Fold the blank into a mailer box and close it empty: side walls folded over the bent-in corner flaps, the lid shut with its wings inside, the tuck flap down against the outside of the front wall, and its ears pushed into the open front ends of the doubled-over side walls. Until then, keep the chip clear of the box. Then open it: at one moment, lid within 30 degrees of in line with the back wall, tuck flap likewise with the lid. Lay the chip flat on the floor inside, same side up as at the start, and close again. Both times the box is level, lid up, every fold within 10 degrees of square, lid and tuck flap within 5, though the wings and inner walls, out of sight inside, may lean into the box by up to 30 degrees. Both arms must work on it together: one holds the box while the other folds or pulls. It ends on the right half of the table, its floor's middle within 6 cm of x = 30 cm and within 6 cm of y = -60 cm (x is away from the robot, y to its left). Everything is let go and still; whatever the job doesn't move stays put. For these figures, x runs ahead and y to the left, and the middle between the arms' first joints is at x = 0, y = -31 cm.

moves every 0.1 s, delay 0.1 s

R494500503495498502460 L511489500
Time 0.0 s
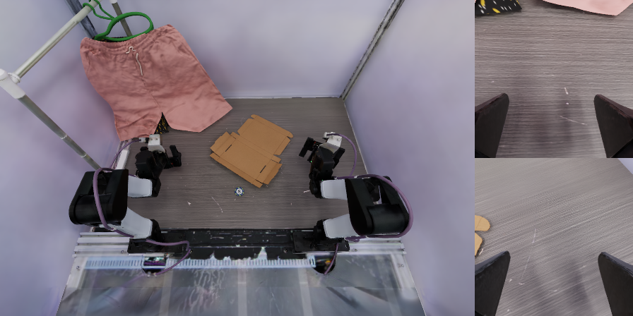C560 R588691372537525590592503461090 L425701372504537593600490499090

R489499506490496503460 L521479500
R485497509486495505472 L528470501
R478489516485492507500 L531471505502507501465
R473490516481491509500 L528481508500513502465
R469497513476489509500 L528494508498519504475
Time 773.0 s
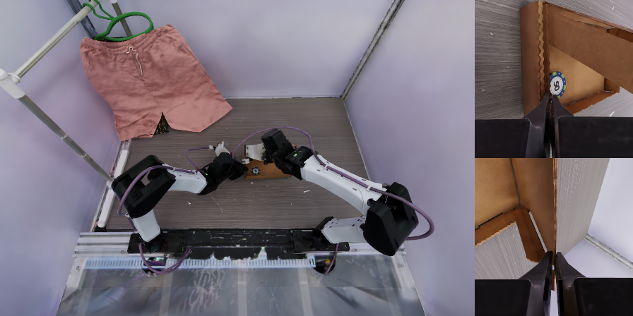C560 R542674362494567574495426567001 L510703354550556567571430505000

R500511484507501501500
R500512485507501501500
R500512487505500500500 L499502500
R500512489503500500500 L499503499499500502500
R500509493 L498499499
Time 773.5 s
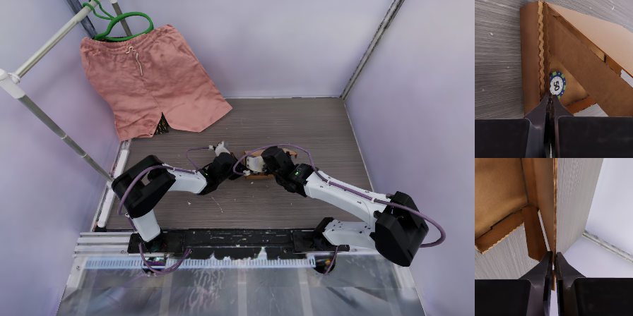C560 R543678357493561579495421561001 L510703354549556567571430505000

R500508495 L498495499
R500506496 L498491498
R500506497 L498487498
R500506497 L494480496
R500506497 L491471497502501498500
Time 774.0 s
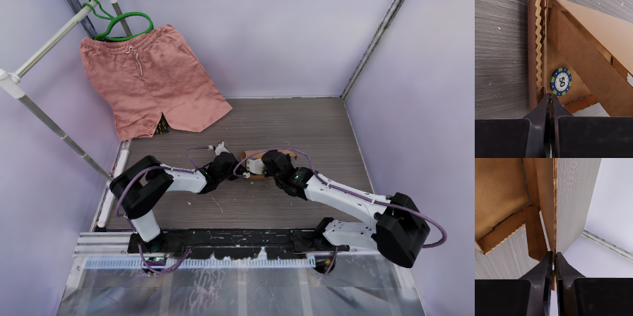C560 R543678356493559580496420559001 L508704352547561564575434509000

R500506497 L484467498504501496500
R500506497 L478468498506502495500
R500505498 L476465503508501492500
R499503499 L479459507510500489500
R499505496 L493457513512500487500
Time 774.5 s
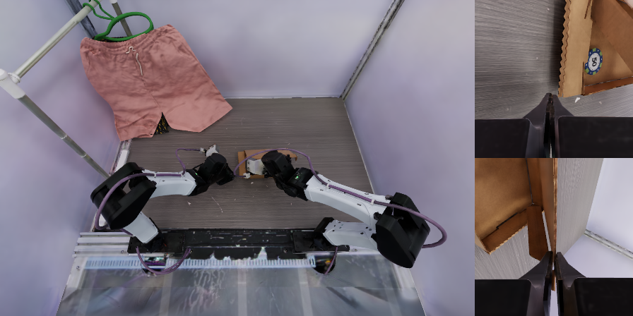C560 R543679356494560580496420560001 L495704346541569559580441513000

R499508494 L505458515513500487500
R499512490500500500500 L514461516513501487500
R500514489 L516464516512501488500
R500515489 L515464516512501488500
R500513491 L516463517512500488500
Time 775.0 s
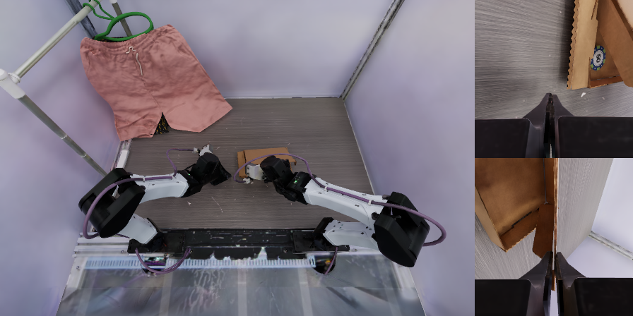C560 R543685351493562578495422562001 L492703346542569559579441513000

R500512493503501501500 L516463517513500488500
R500511494503501501500 L515464517513500488500
R499507497503501501500 L515467517512500488500
R499506499503501501500 L513473515510500490500
R499506500 L510481512507500493500
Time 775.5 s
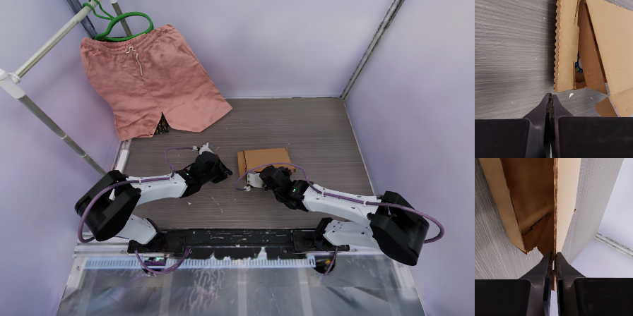C560 R543691348493562579495421561001 L494697348546562563576435509000

R499507500 L507486509505500495500
R499504501 L506489507504500496500
R499503501 L505492505503500497500
R499504501 L503495504502500498500
R500506500501500499500 L502497502
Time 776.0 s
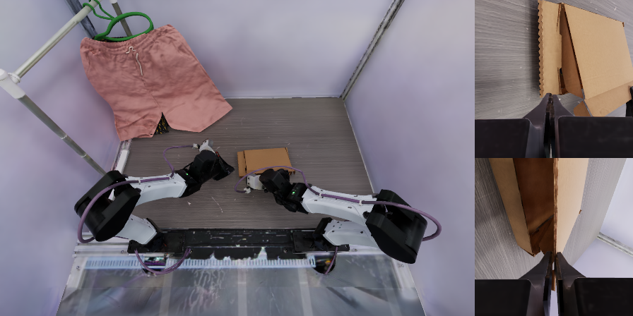C560 R543694347493561579496421561001 L496694350548557566573432506000

R500506500
R500503501
hold
hold
hold
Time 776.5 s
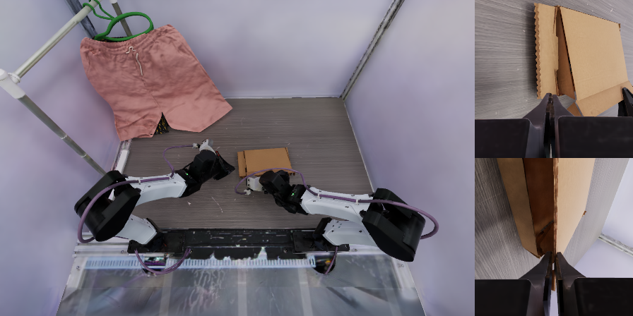C560 R543695346493561579495421561001 L496694350549557566572431506000

hold
hold
hold
hold
L499502499
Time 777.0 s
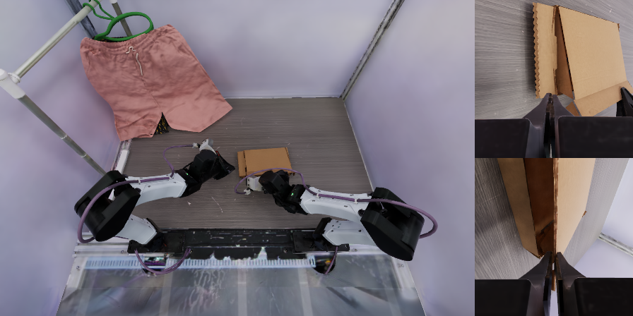C560 R543695347493561579495421561001 L496693350549557566572431505000

L499502499
L499502499
R501497500499500498500 L499502499
R502495499498499497500 L499502499
R502490501498499497500
R502485503498499497500
R500478506
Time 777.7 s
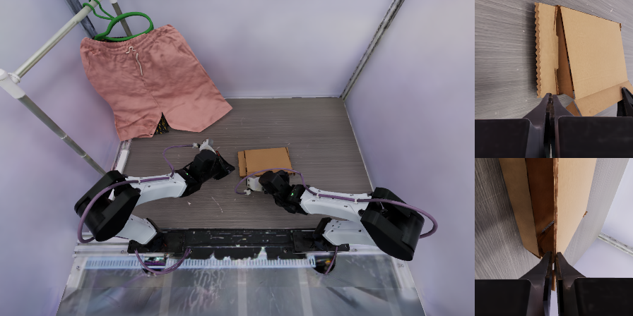C560 R544695346494562578493421561001 L496694350549557566573431506000

R498473509
R497470512
R498470514
R498471515
R498473515499499502500
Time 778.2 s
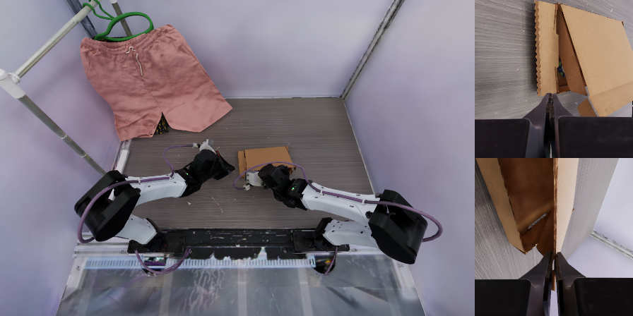C560 R543687350495561579493421561001 L496694350549557566573431506000

R498476514
R498479513498498502500
R498480511497498501500
R497481511496498501500
R497485508497499501500
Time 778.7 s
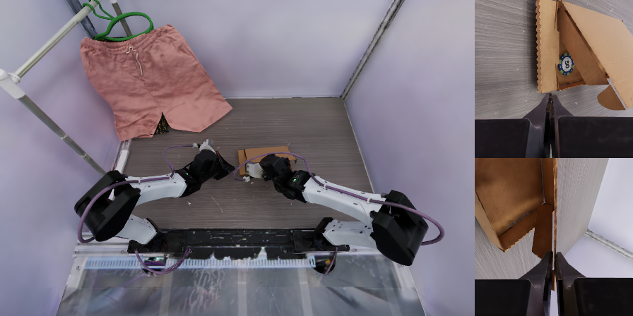C560 R543681355495561579494421561001 L496694350549557566573431506000

R498490505497499501500
R498495503497499501500
R499496502497499501500
R499496502497499501500
R499496502497499501500
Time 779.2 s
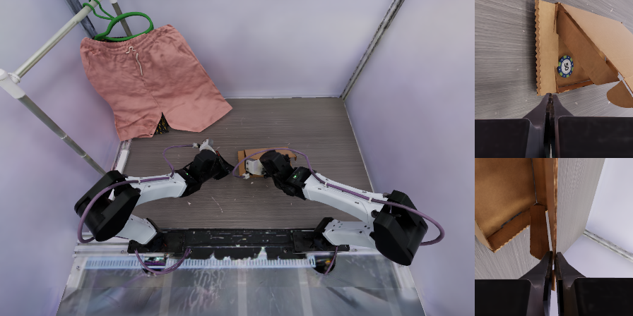C560 R542680356495561579494421561001 L496694350549557566573431506000

R499496502
R498497501
R498498500
hold
hold
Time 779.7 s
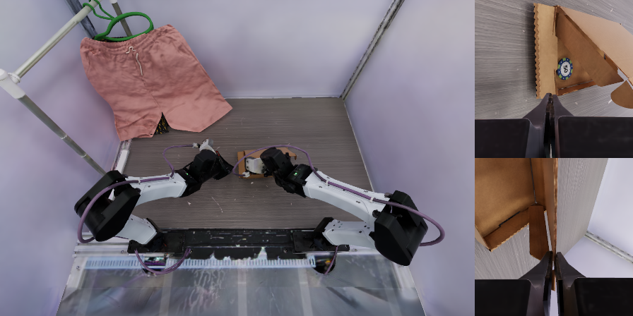C560 R542679356494563577494423563001 L496694350549557566573431506000

hold
hold
R500498502498499500500
R500497504495498499500
R499494509493498499500
R499492512491498498500
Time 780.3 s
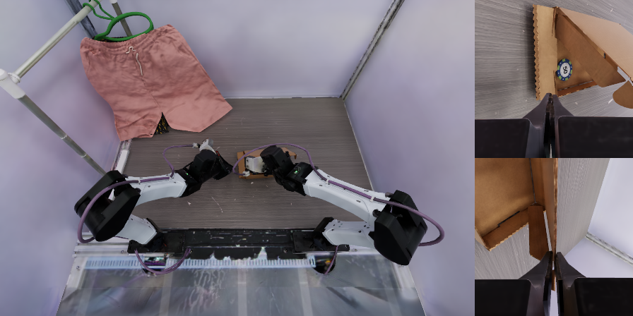C560 R542677358493565575494424565001 L496694350549557566573431506000

R499492515490498498500
R500492516489498498500
R500493517489499498500
R500494517489499498500
R500496517489499498500
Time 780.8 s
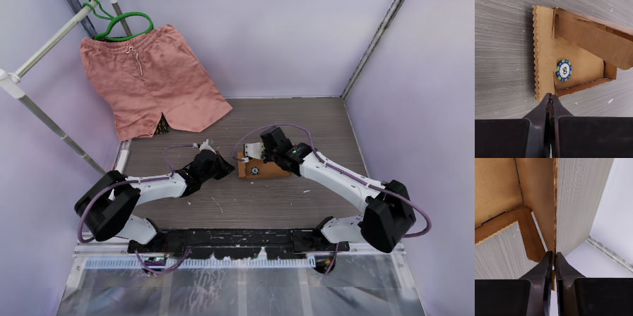C560 R541672366494573568494432573001 L496694350549557566573431506000

R500498517488498498500
R501499517488498498500
R500500518488498498500
R500502517488499498500
R500503517488499499500
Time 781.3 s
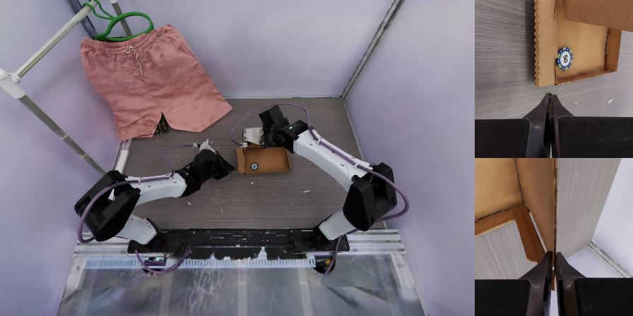C560 R540670376495580559493441580001 L496694350549557566573431506000

R501505517488499499500 L498502500500500501500
R501506517488499499500 L497504500501499503500
R501507516489499498500 L495504501504501510540
R500508515489499498500 L494505503507502517540
R500508512491499499500 L494503504509503522540
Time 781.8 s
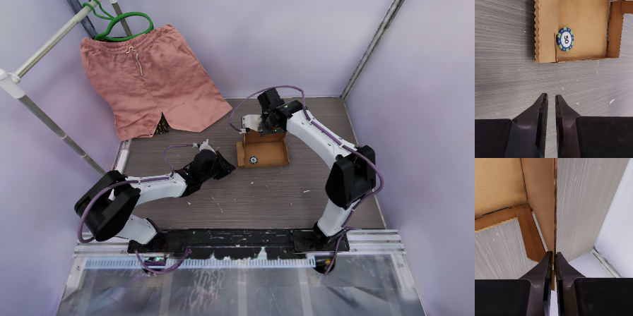C560 R539670386496586550493450586001 L495695350546559567576435505039

R501507510492499499500 L498498507511504524532
R502506506493499499500 L502494508512504524528
R501506504494499499500 L501495509512504524515
R501506501496499499500 L497499508511502525500
R501506498496499500500 L495500507510501525500
